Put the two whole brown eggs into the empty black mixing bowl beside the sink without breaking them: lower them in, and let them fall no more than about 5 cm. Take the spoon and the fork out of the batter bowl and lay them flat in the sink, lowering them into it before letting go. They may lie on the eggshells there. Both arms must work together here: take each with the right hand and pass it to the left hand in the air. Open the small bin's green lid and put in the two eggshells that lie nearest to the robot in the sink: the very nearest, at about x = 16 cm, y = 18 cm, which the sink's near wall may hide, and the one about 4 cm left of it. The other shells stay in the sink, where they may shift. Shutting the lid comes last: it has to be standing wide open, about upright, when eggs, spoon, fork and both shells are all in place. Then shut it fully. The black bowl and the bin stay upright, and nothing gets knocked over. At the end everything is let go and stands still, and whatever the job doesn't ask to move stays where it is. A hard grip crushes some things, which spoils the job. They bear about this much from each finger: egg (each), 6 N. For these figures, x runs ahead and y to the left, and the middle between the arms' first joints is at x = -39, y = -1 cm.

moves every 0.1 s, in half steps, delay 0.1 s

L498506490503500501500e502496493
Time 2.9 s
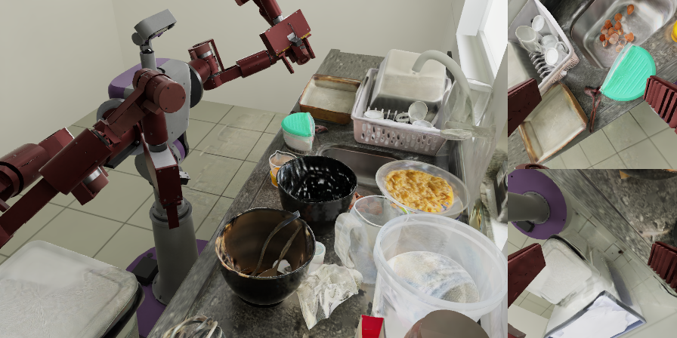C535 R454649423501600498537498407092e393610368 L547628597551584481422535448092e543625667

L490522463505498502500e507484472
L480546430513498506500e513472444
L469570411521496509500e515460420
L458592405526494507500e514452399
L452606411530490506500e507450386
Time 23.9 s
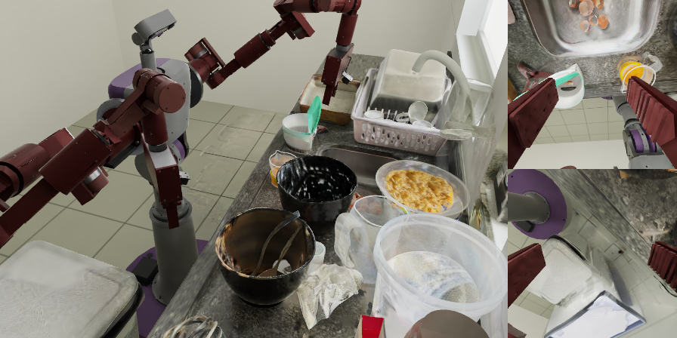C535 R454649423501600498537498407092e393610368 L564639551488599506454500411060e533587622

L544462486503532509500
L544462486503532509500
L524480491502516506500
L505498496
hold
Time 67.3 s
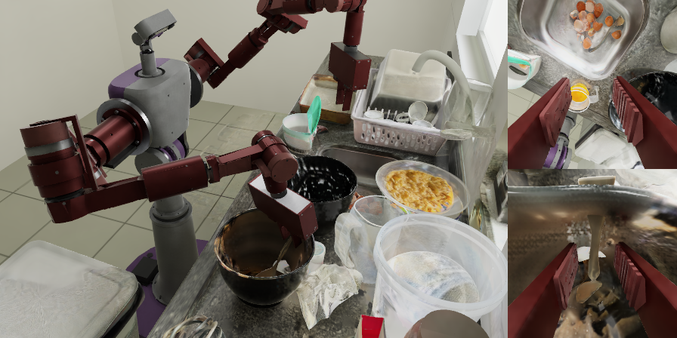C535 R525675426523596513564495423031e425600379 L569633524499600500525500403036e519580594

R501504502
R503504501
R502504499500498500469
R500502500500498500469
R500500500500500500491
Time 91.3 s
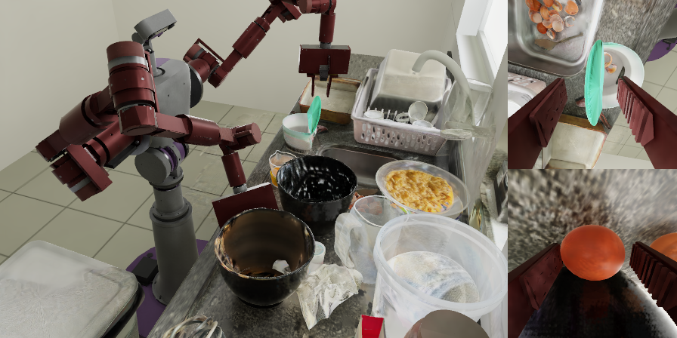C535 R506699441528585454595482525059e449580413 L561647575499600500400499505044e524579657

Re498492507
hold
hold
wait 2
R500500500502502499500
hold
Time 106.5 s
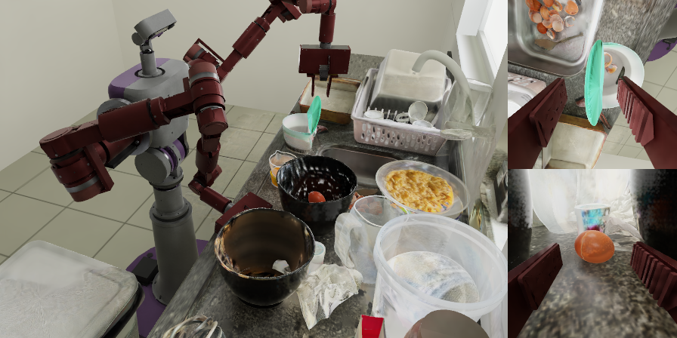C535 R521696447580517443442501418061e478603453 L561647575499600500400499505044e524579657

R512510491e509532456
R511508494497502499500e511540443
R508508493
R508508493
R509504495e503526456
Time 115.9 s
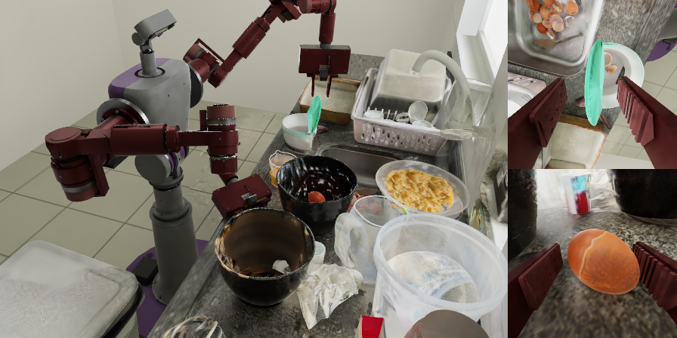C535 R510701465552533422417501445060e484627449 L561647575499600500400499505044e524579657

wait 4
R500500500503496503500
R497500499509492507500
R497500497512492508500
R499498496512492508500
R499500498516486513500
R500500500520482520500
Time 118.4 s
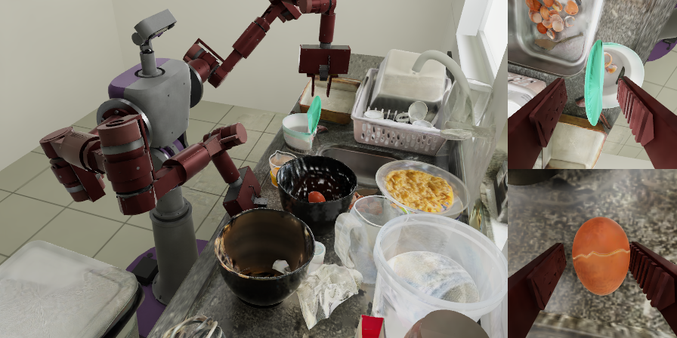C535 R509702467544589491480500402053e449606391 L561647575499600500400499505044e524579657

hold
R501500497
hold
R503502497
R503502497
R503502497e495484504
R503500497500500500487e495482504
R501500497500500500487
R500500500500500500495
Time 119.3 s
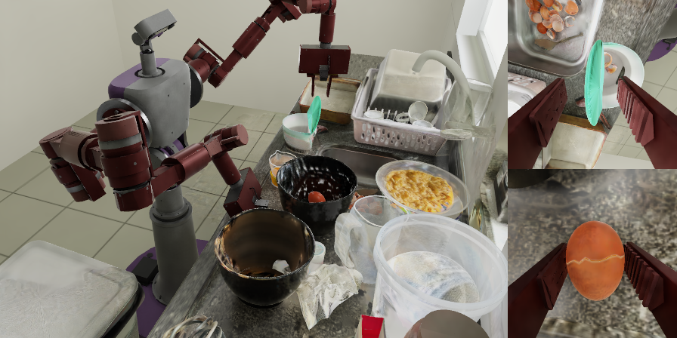C535 R509702465544589491480500402044e448604391 L561647575499600500400499505044e524579657

hold
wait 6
R493490505
R486480507500500504500
R483470511498500507500
R480462514498500505500
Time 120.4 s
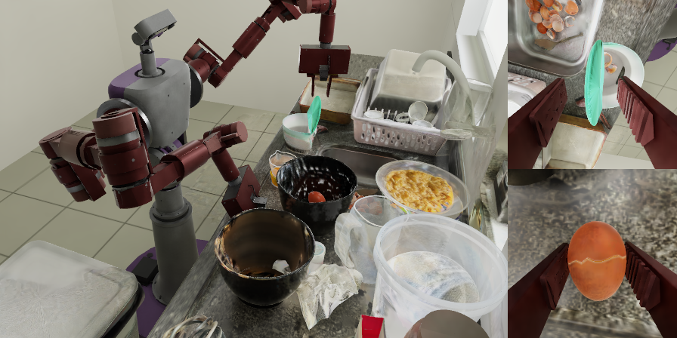C535 R508701466542590491479500402042e448603391 L561647575499600500400499505044e524579657

R486446507491490505500e489450521
R493434503483482506500e485440529
R496428501479480506500
R498428501479478506500
R498428501479480506500
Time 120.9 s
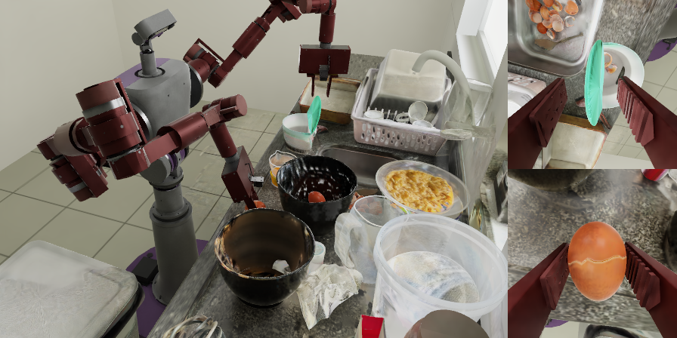C535 R504684467538591484494485401042e445591398 L561647575499600500400499505044e524579657

R496428500478480504500
R499428503481478505500
R503430501481478507500
R512436504486478507500
R521440505491478510500e496482517
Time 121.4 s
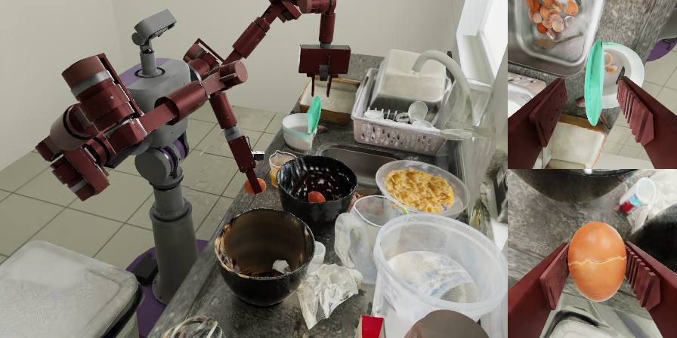C535 R505665467537590475516467407042e443582404 L561647575499600500400499505044e524579657

R533448507496478512500
R540452509499478515500
R548458510503480518500
R555462511507480519500
R560464512509478518500
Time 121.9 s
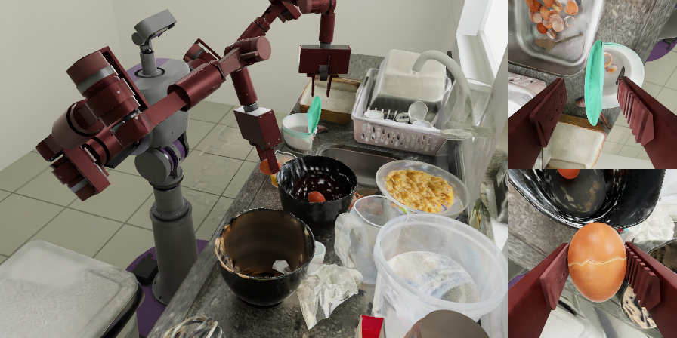C535 R515651469529594481540470414042e446582408 L561647575499600500400499505044e524579657

R558464513510478520500
R558464513508480521500
R556466513508480521500
R558464513510480520500
R559464514510478520500
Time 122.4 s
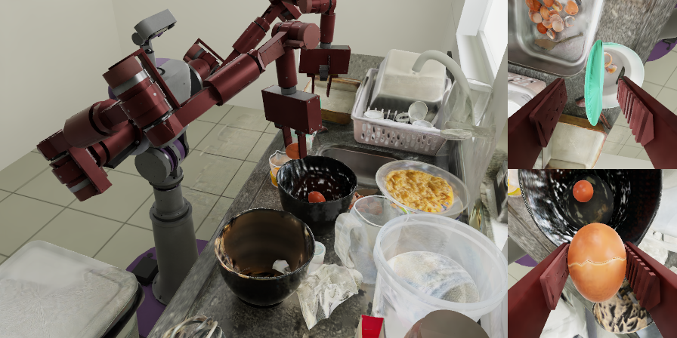C535 R532641472513599493562486423042e458587418 L561647575499600500400499505044e524579657

R560462512510478520500
R557464515508480521500
R531482510504490511500
R506496504
R501500502
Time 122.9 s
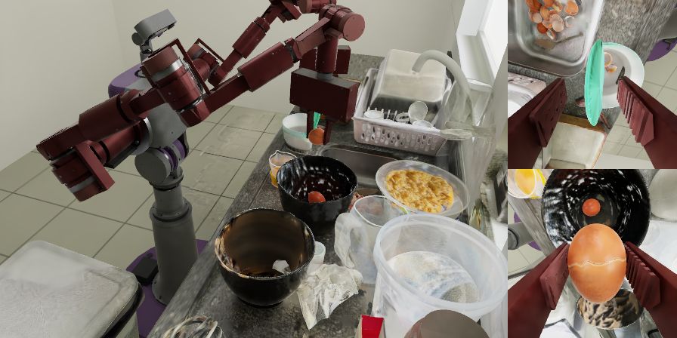C535 R544633476499600500576500435042e468589439 L561647575499600500400499505044e524579657

hold
hold
hold
R507564491491502503500e514524491
R512708474473504514500e542582476
R491810465465500521500e557628470
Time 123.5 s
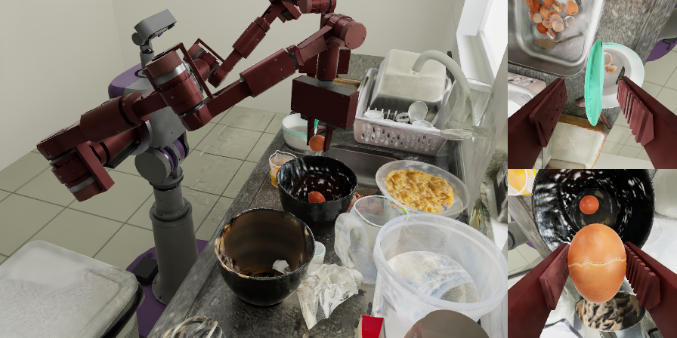C535 R545645474497600494574499433042e470593438 L561647575499600500400499505044e524579657

R470758477473494519500e542610476
R478610493489496511500e516550492
R496520500
R500500500
hold
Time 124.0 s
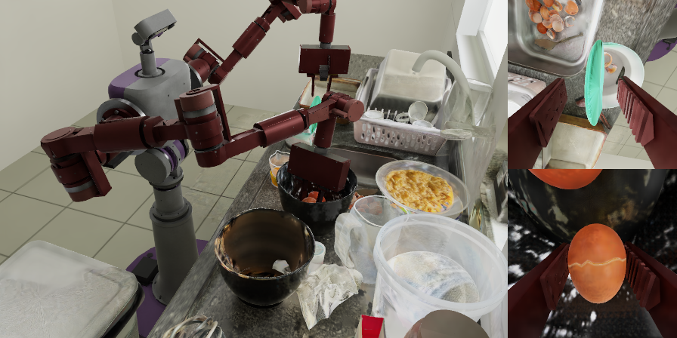C535 R541685470487597479576496435042e478611434 L561647575499600500400499505044e524579657

hold
R500508500
R500516500
R500518500
R500518500
R500520500
R500520500
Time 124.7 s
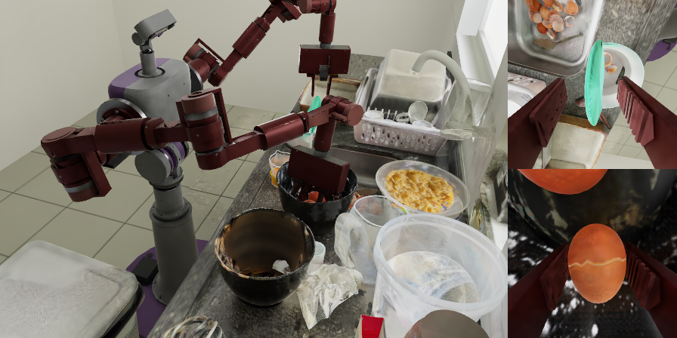C535 R542689470487597479576496435042e478612434 L561647575499600500400499505044e524579657

R499510498500500500508
R499502498500500500508
hold
hold
hold
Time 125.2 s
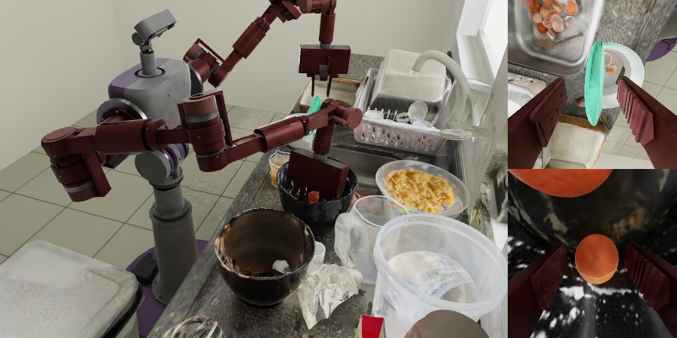C535 R541691471487597479576496435050e478613434 L561647575499600500400499505044e524579657

hold
R500488500
R500476500
R501462502
R501454502
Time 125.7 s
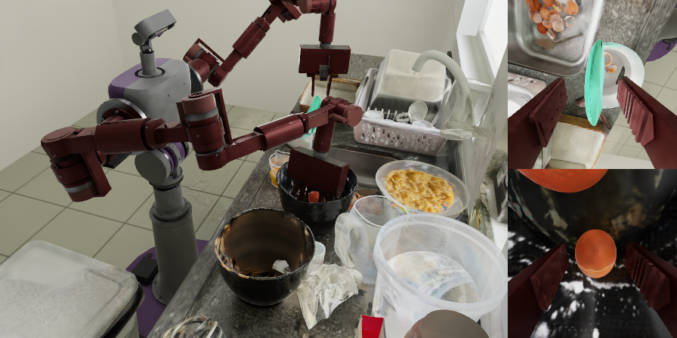C535 R541688470487597479576496435050e478612434 L561647575499600500400499505044e524579657

R502436506
R505422509
R504412511
R502406512
R488412507
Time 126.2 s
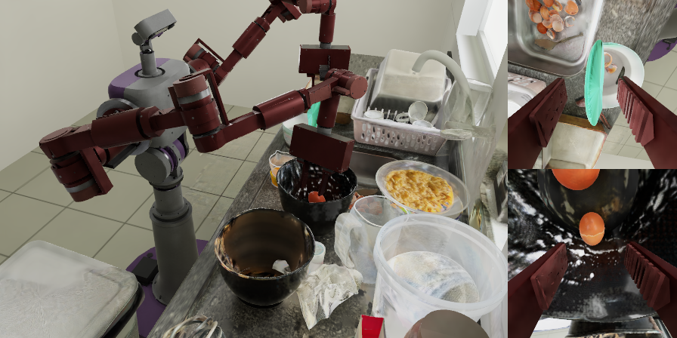C535 R542668471486597479575496435050e476603439 L561647575499600500400499505044e524579657

R474418499
R457424488
R442430481
R436434477
R435434473
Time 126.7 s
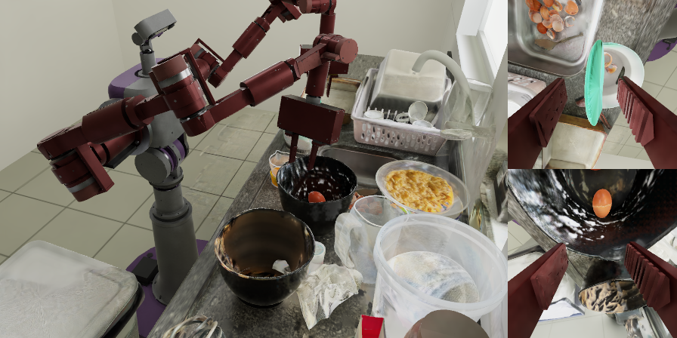C535 R531648470486597479576496435050e470593436 L561647575499600500400499505044e524579657

R461462482
R492490496
hold
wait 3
L500510500
L500522500
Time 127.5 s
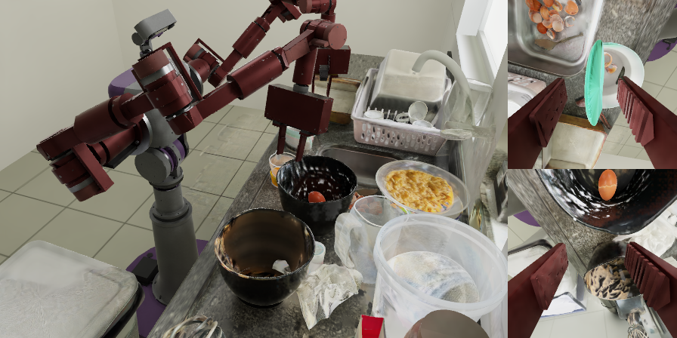C535 R525640467487597479576496435050e465588430 L560647575499600500400499505044e524579657

L500526500
L500528500
L500520500
L500520500
L500524500
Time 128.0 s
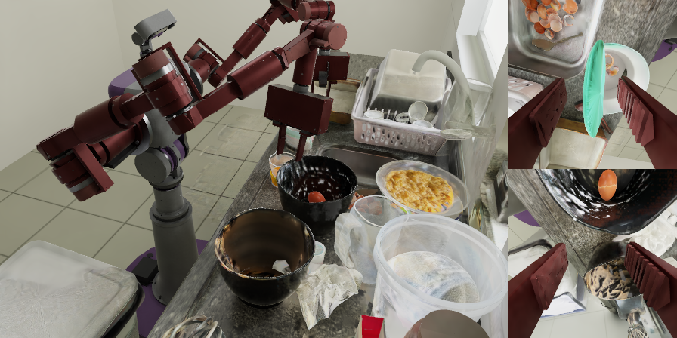C535 R525640467487597479576496435050e465588430 L560653575500600500400500505044e525581658

L500520500
L498520501501498497500
L496524501
L496516501
L487508500500496496500
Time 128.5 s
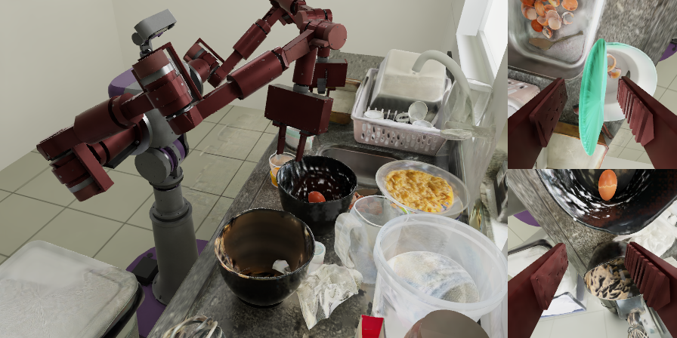C535 R525640467487597479576496435050e465588430 L560659575501600500400501504044e526582659

L477506502499490492500
L474504503499490492500
L482502503500494494500
L481502501501492491500
L475502503501488487500
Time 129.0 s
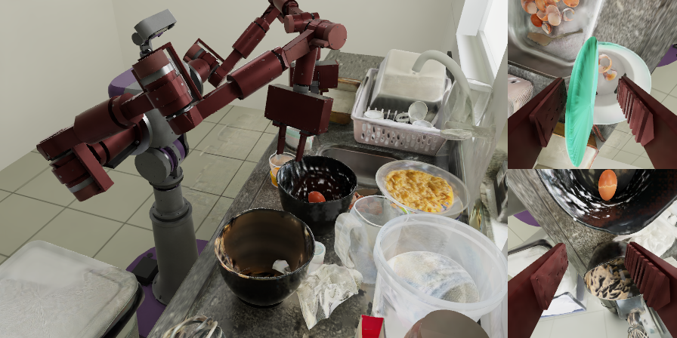C535 R525640467487597479576496435050e465588430 L555661575506600500400506498044e524581661

L475502503501488487500
L485500501502492493500
L488502502501486487500
L484504502504476477500e482478487
L482504503506476476500e481472473
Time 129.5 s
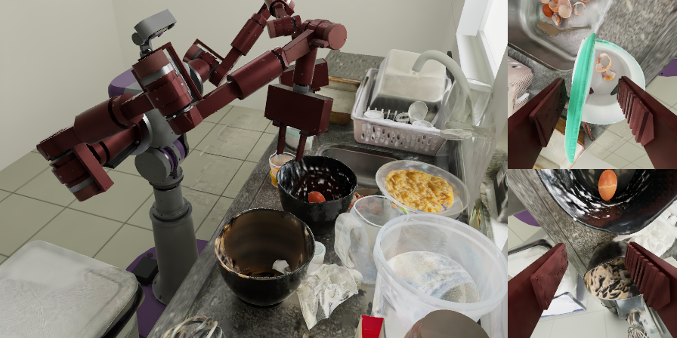C535 R525640467487597479576496435050e465588430 L550662576519598504404520482044e519575660

L482506503506476476500
L480508503508476476500
L480510503511476477500
L480514503511476477500
L480514503511476479500e493482430
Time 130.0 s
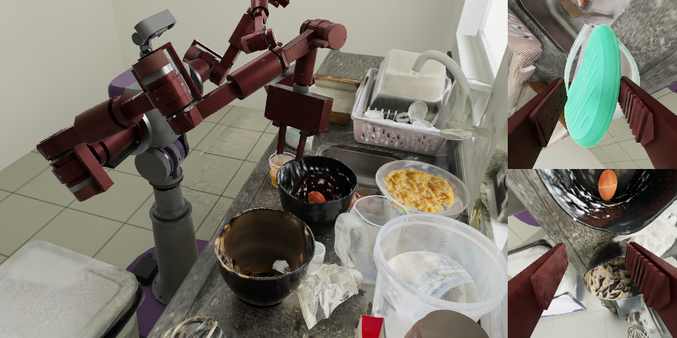C535 R525640467487597479576496435050e465588430 L544664577538591518418542461044e513566649

L488508502508486486500e512502457
L490516502507490491510
L486522503507486489510
L486520503507488491500e536526459
L489524500505494496500e546542474
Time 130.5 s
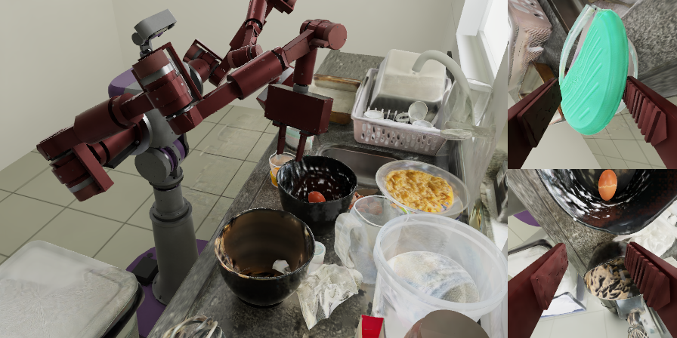C535 R525640467487597479576496435050e465588430 L541668578546583531431555453054e518569637

L491526499
L494522500
L487510494
L480500486
L485500488e508510482
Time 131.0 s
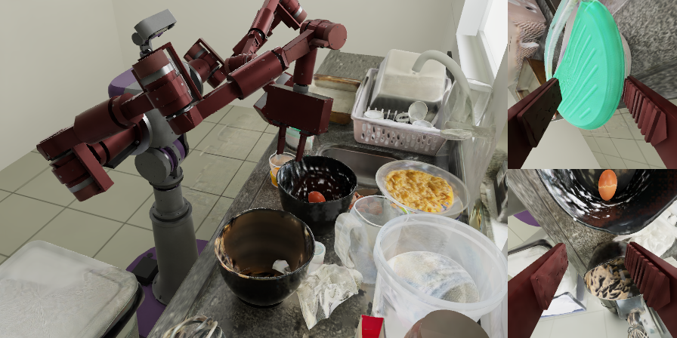C535 R525640467487597479576496435050e465588430 L538672577546582533433557453054e527578633

L480488486e506508483
L469476480
L464446473
L465418468
L490404474
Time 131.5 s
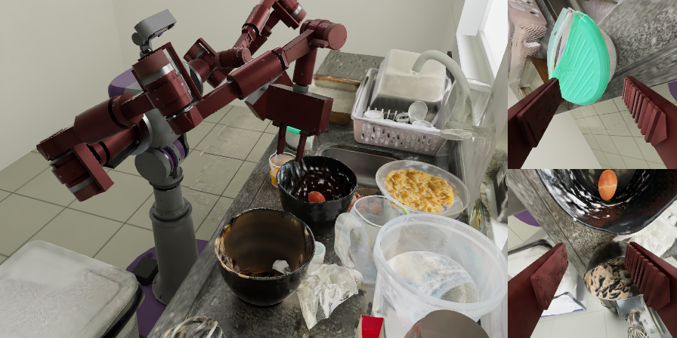C535 R525640467487597479576496435050e465588430 L531666573546582533433557453054e525576628

L513400482
L524398485
L530398489
L517444494
L503488497
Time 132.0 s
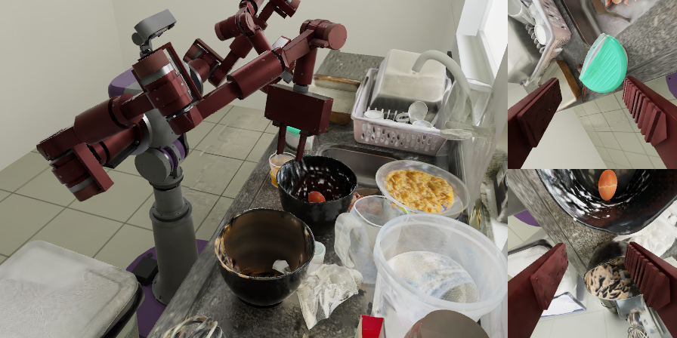C535 R525640467487597479576496435050e465588430 L534638567547582533433557453054e518569629

hold
hold
hold
hold
hold
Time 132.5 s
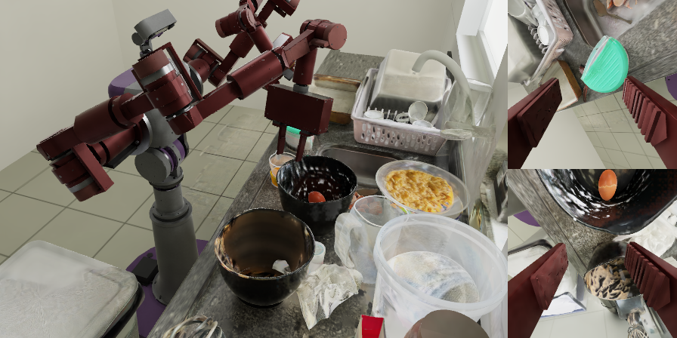C535 R525640467487597479576496435050e465588430 L535637567547582533433557453054e518568630

hold
hold
hold
hold
hold
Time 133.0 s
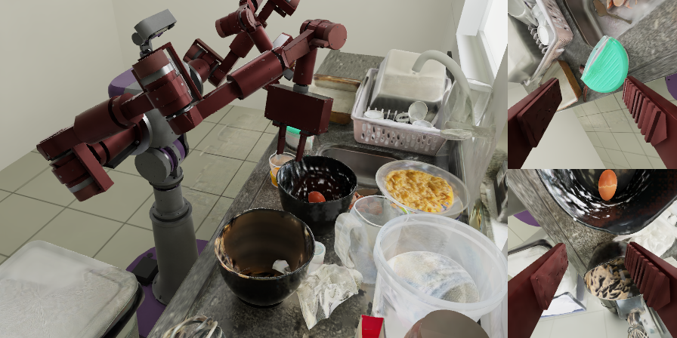C535 R525640467487597479576496435050e465588430 L535637567547582533433557453054e518568630

hold
hold
hold
hold
hold
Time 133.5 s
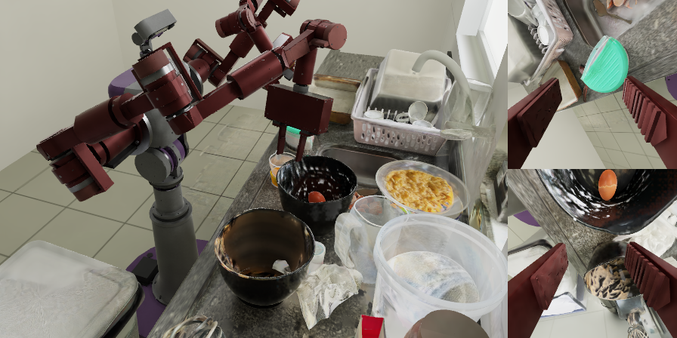C535 R525640467487597479576496435050e465588430 L535637567547582533433557453054e518568630

done
